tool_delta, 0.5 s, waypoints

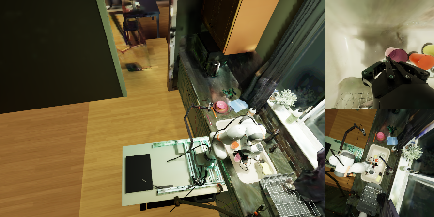R 847 1813 674, -11 99 4, -17 -5 98, 4. Camera 1702, 0 80 60, 100 0 0

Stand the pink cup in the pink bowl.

R529573369498499500496
